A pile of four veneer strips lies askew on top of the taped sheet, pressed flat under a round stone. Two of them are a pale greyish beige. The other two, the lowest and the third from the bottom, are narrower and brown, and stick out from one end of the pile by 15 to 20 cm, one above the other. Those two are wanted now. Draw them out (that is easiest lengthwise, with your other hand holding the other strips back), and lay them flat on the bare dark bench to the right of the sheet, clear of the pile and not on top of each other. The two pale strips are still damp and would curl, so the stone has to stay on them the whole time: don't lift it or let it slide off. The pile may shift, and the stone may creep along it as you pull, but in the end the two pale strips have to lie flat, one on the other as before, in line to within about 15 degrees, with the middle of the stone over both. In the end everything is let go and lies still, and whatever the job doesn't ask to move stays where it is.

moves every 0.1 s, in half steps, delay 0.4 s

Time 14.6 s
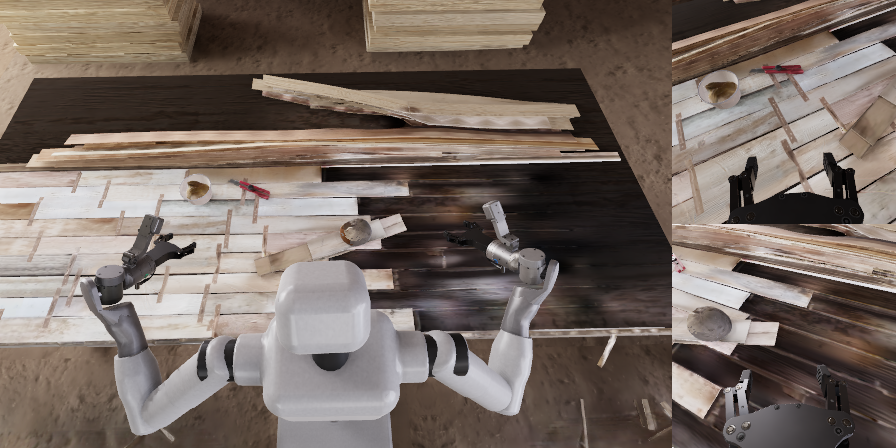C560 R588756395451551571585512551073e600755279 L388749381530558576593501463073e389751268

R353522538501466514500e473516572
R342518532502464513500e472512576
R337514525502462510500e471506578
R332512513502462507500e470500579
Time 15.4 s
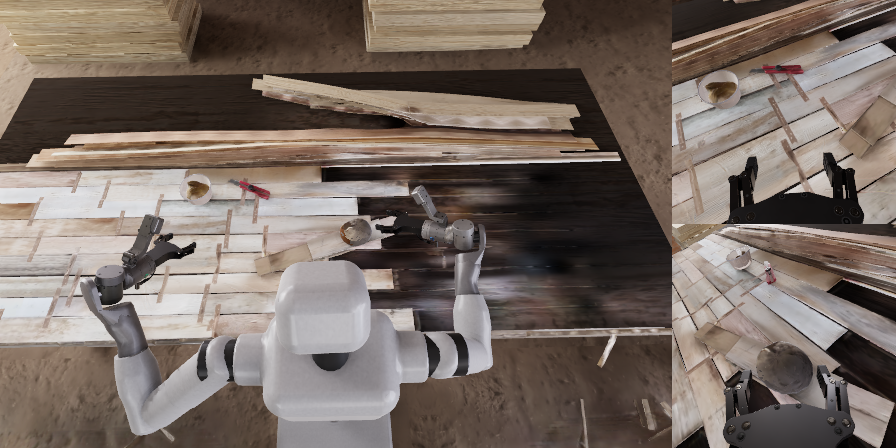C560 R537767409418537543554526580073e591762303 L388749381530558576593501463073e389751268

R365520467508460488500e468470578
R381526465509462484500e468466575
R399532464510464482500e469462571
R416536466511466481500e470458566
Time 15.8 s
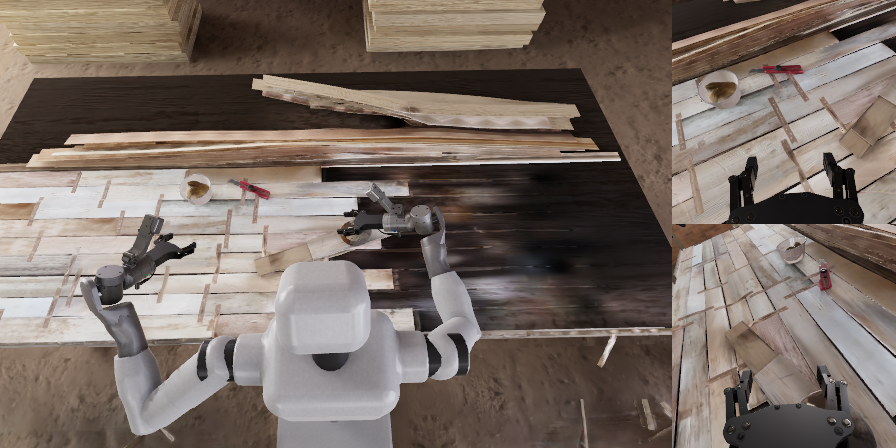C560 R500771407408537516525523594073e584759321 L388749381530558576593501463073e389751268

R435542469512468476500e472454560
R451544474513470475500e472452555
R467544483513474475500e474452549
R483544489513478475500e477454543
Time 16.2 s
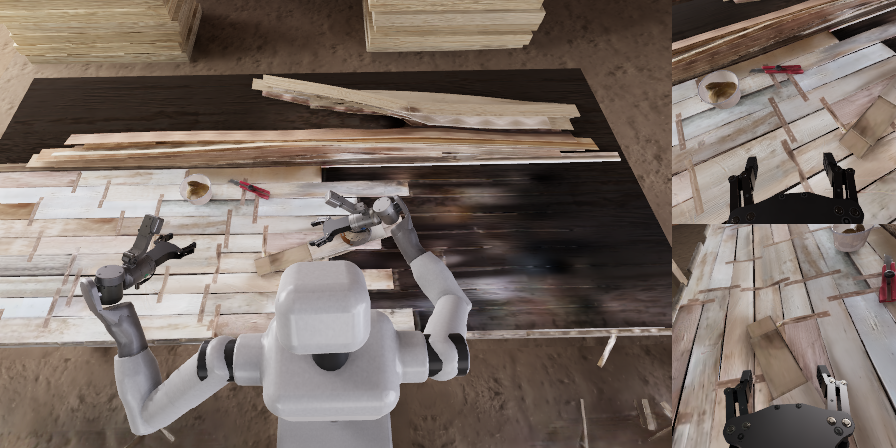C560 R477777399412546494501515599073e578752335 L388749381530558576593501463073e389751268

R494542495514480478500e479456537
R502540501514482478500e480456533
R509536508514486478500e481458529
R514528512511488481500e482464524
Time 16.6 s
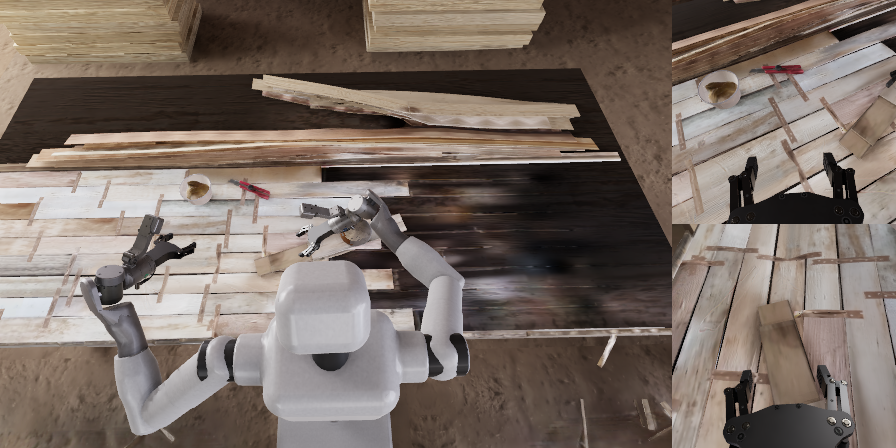C560 R469785394422560483485508599073e573744345 L388749381530558576593501463073e389751268

R515522513509490484500e486470520
R514516512509492486500e488474514
R511510509506494490500e492482509
R506506505502496494500e495490506
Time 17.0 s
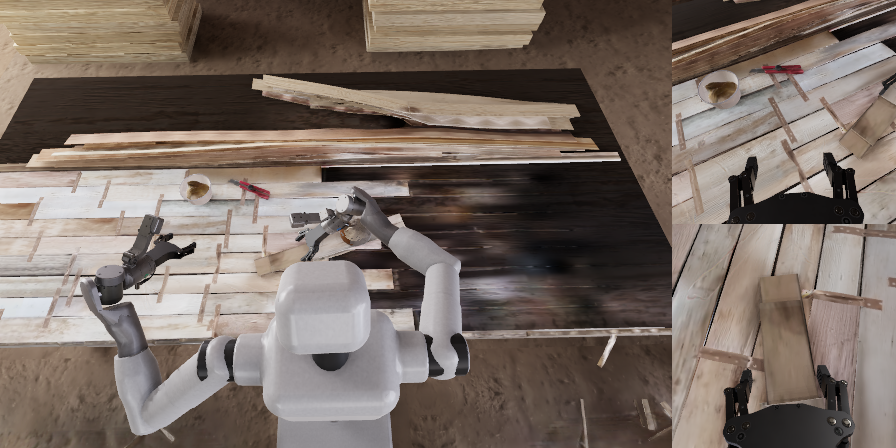C560 R469794394436575480473502596073e569735352 L388749381530558576593501463073e389751268

R503502503e497494503
hold
hold
hold
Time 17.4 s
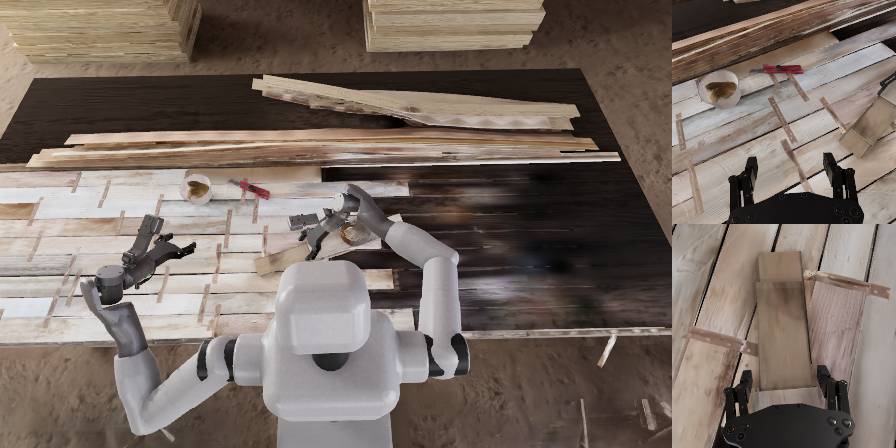C560 R472798396444581481468500595073e567731355 L388749381530558576593501463073e389751268

hold
L503502503e499500502
L512508508500504500500e499502507
L528516516498510499500e497502516
L540522524496514499500e495504525
L554528530496516499500e493504530
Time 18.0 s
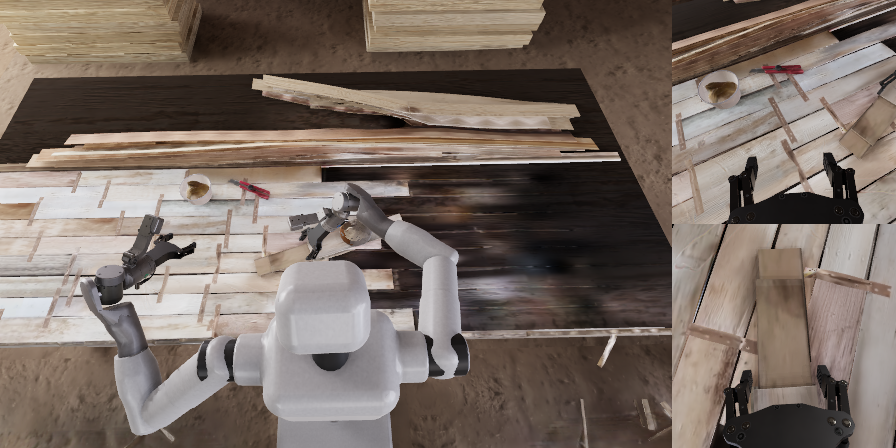C560 R472798396445581481468500595073e566730355 L388749381529558576593501463072e389751268

L565532534496520499500e493504533
L575540535494524500500e493502539
L581542534495526503500e492500543
L586546531493528505500e492500546
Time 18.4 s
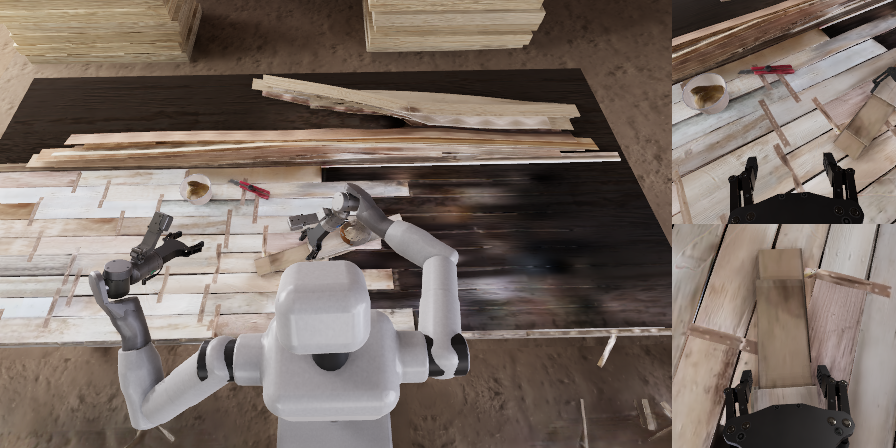C560 R472798396445581481467500595073e566730355 L394752385535559572590500457072e388752272

L590550527492530506500e491496548
L593552521492532506500e490494549
L589554515492530509500e491492548
L583558507492530512500e491490548
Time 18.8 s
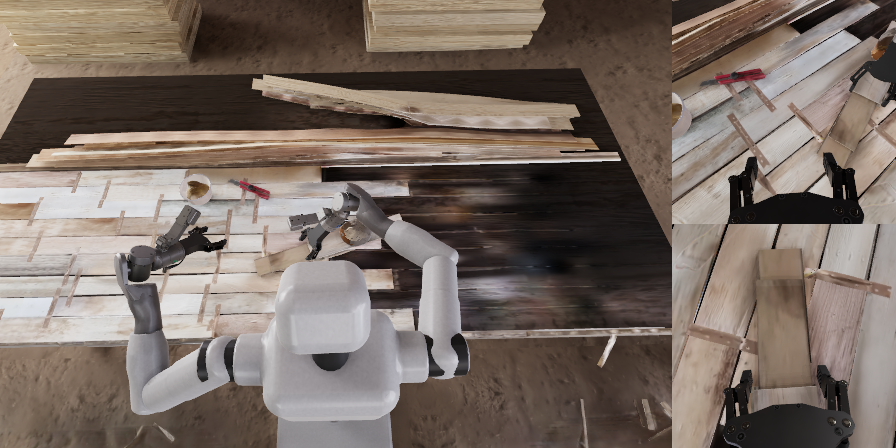C560 R472798396445581481467500595073e566730355 L409761391546563563581499442072e387752279

L578560501491530514500e491488548
L568562494490530515500e492484546
L557560491491528516500e492482543
L548558486491526516500e492482538
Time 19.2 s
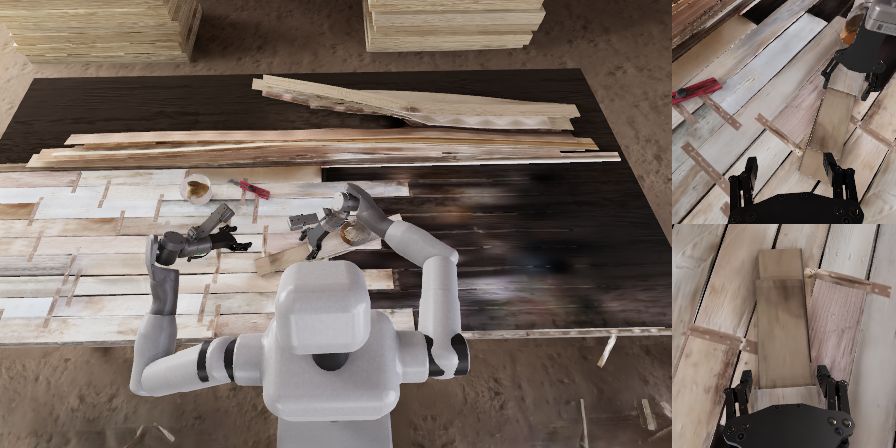C560 R472798396445581481467500595073e566730355 L428772395554569548567499426072e385751289

L537556484493524515500e493482533
L525552482493520515500e492482528
L515550482494518516500e493484523
L511542483497516513500e494486519
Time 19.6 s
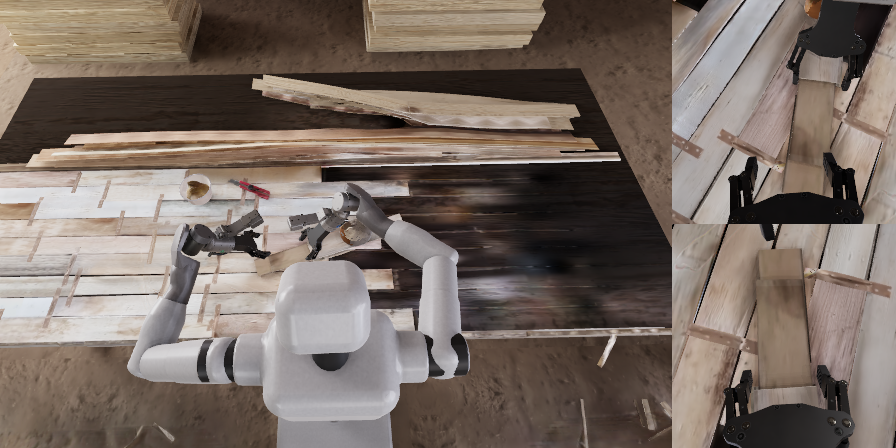C560 R472798396445581481467500595073e566730355 L441784393555577532550500414072e383748298

L506534487497512510500e496488515
L501524490496508507500e497490513
L500514494498504506500e498494509
L498506499e499498504
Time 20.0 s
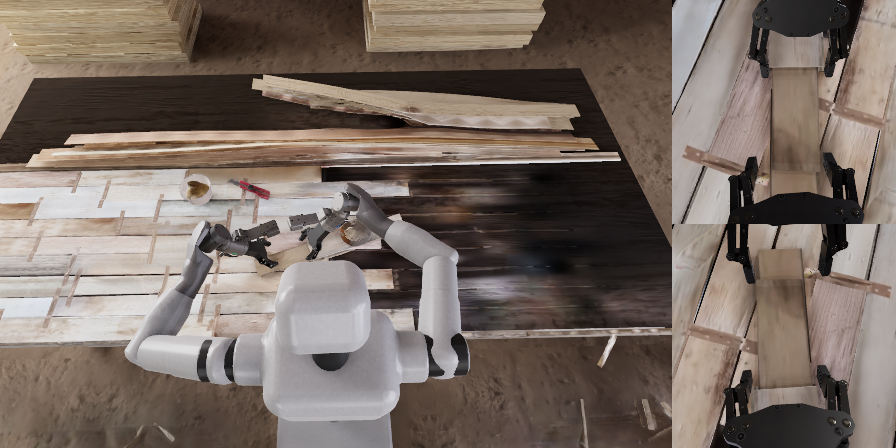C560 R472798396445581481467500595073e566730355 L446795390550584521537500407072e382745303

hold
hold
hold
hold
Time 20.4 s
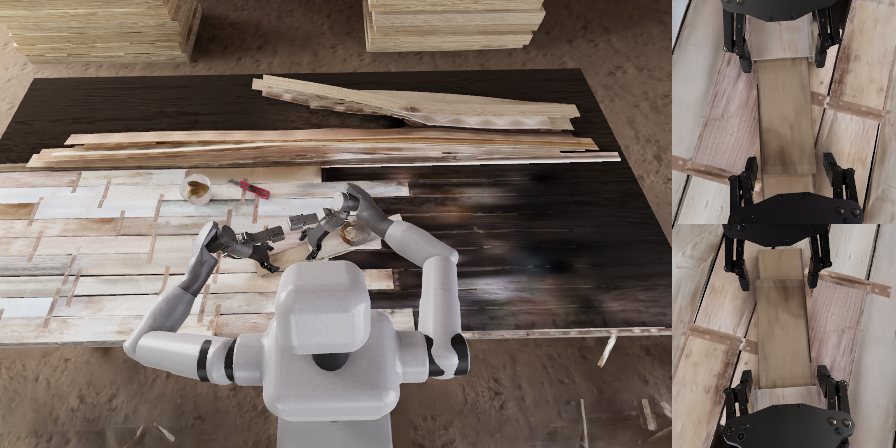C560 R472798396445581481467500595073e566730355 L447799388547586516532500405072e382744305

R501504498 L501504498
R503508500 L503506500
R503510500 L504506498
R504510501 L506508500e493488502
R506510500 L506508500e492486504
R506510500e505488504 L500506500
R504510501e503486505 L500506500
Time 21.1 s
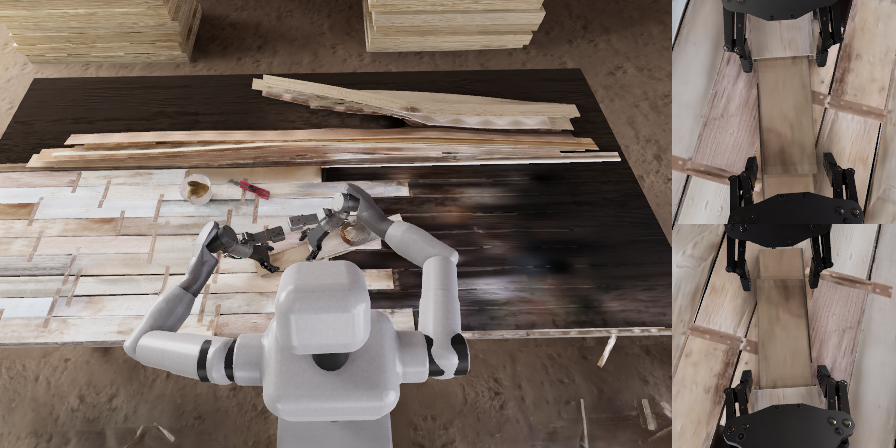C560 R472798396445581481467500594073e566730355 L447800388547587516532500405072e382743306

R506510505 L500508500
R505510504 L501510498
R502508501 L501508498
R500508500 L503508500e494490500
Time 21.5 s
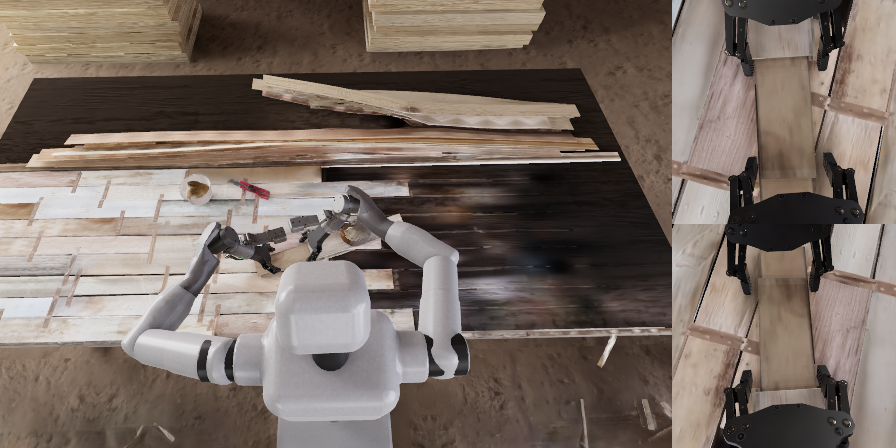C560 R472800396444581480467501594073e566730355 L448801388547587516533500405072e381742306

R500510500 L503508500e493488502
R500510500 L497508500
R501510498e500492503 L499506502
R500510500e499490504 L500508500
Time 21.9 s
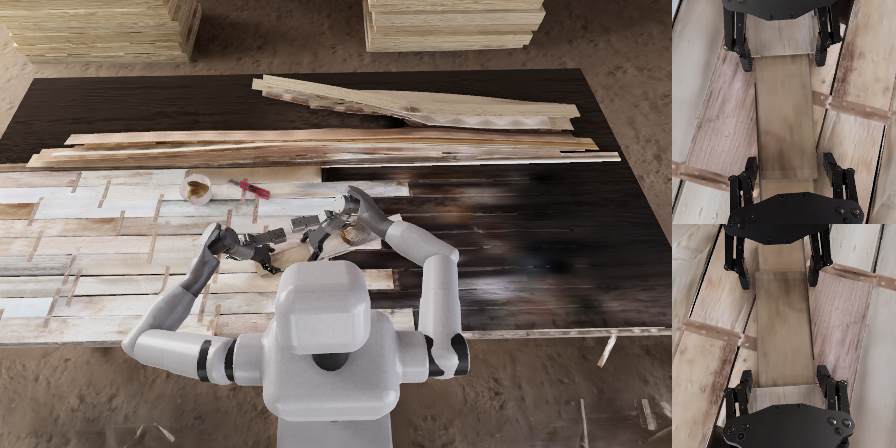C560 R473801396445581481467500595073e566729355 L448802388547587516533500405072e381742306

R503510503 L500508500
R502508501 L501510498
R500508500 L501510498
R500510500 L501510498
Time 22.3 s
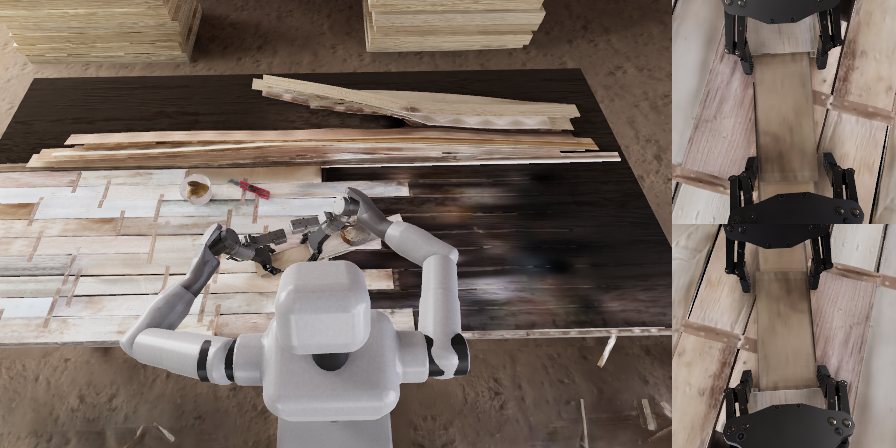C560 R473803396444581480467501595073e566729356 L448804388547587516533500405072e381741307

R500500500 L500500500
R500500500
hold
hold
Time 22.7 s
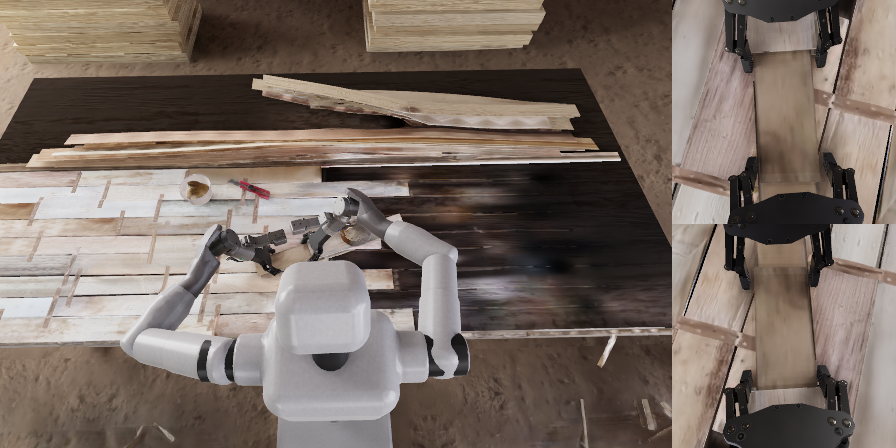C560 R473804396445581481467500595073e565729356 L448805388547587517532500405072e381741307

hold
R501500498500500500488 L501498498500500500493
R503500497502500501488 L501496498500500500493
R503504497500500500492 L501498498501500498464
R503508497 L500498500501500498468
R503510497 L500500500500500500474
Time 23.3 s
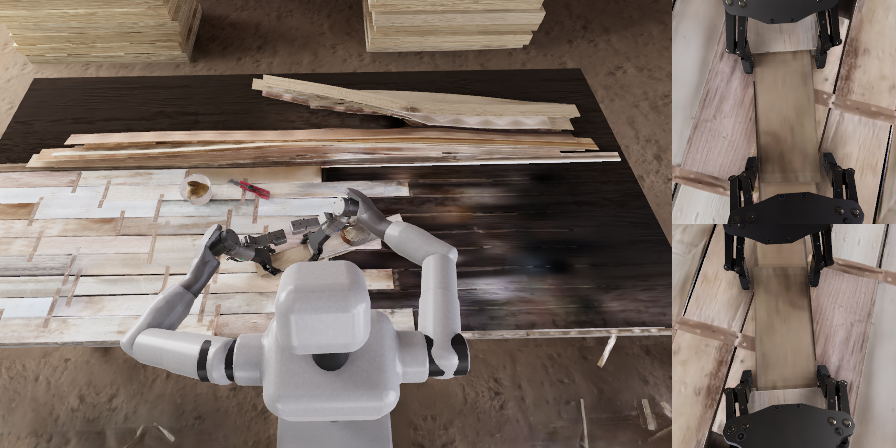C560 R473804396445581481467500595070e565729356 L448805388547587517532500405072e381741307

R503510497 L500498500500500500474
R503510497 L500498500500500500474
R503510497
R503510497
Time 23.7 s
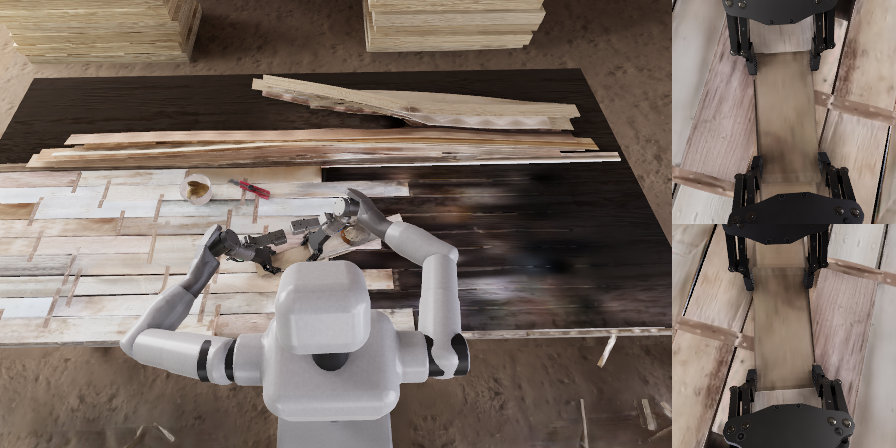C560 R473804396444581481467500594062e566729356 L448804388547586517533500405061e381741306

R503510497
R503510497
R503510497
R503510497
R503510497
R503510497502500491500 L488500495
R504510498506500484500 L478500492
R506508500507500480500 L469500490
R508508499506500481500 L471502491
R510508503507500482500 L468504491
R515508507507502482500 L462504492
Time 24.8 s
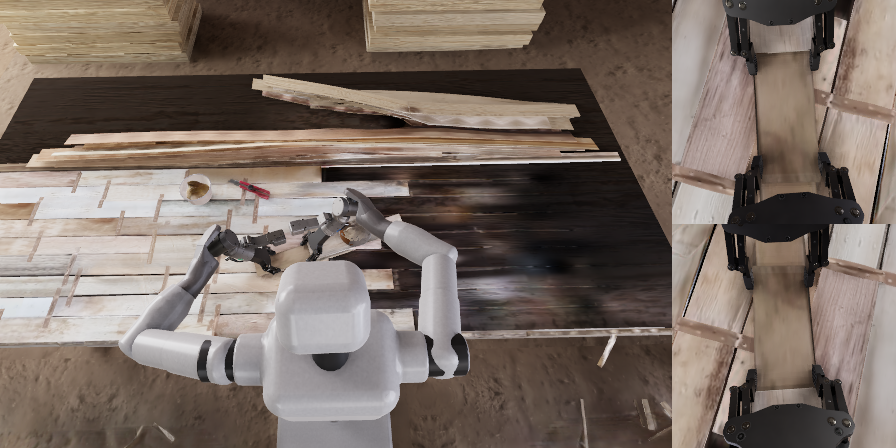C560 R472804396446582482467500594062e565728356 L447804387548586517532500405061e380741306

R518510510508502481500 L457506492
R521510512508502481500 L454506492
R521510515507502482500 L457508495
R521512515505502488500e492480506 L455508494499496504490
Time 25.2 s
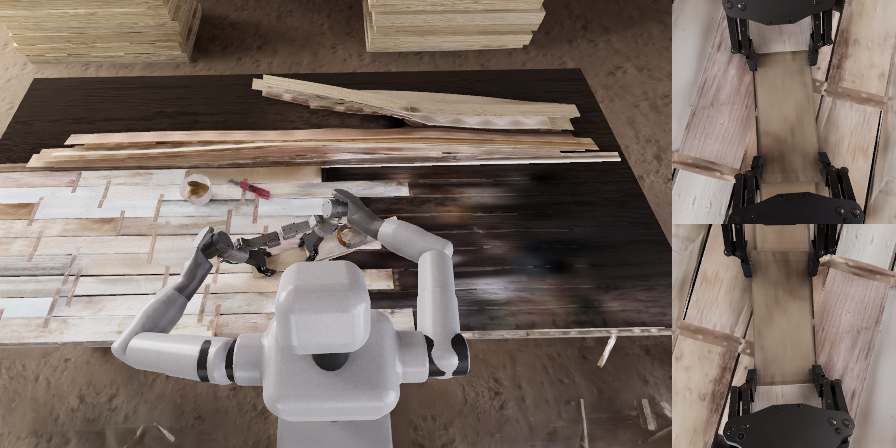C560 R471804394455588484466500594062e562726358 L444803385549586516531500405061e378738303

R523512517502504491500e499484504 L453508494499496504490
R526512519504504493500 L447508494500496506490
R527512520502506494500 L446510493499496507490
R527512520502506494500 L447510494499496507490
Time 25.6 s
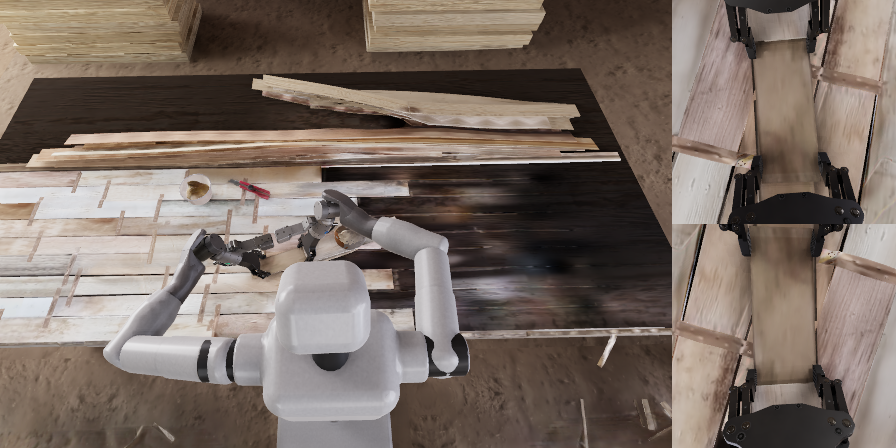C560 R470804394463592486465500594062e559723359 L439803383550585516531500405061e376735300

R527512520502506494500 L447510494499496507490
R527512520502506494500 L447510492499496504490e486466488
R526512519502506494500 L454510495499496504490e489472491
R526512519502504494500 L453512494499496507490
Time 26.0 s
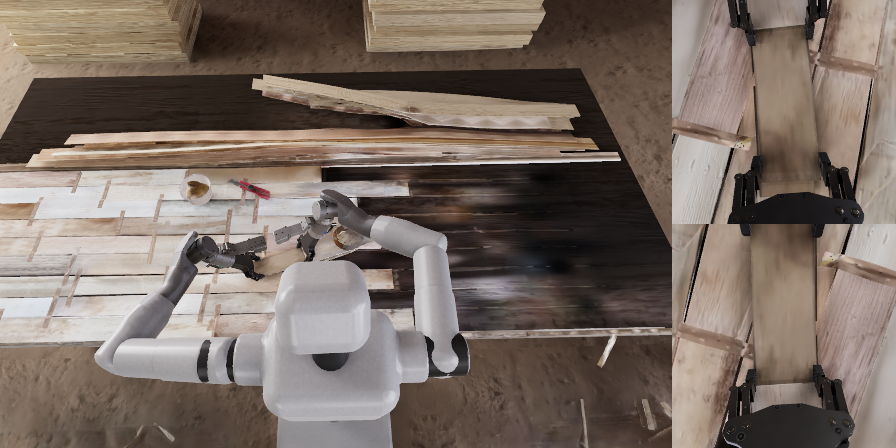C560 R470804393464592486465500594062e558721359 L435803381550585516531500405062e374732297

R526512519502504494500 L451510493499496507490
R526512519502506494500 L442512491498496509490
R526512519504506495500 L447512492498496506490
R526510519504506495500 L444512492498496506490
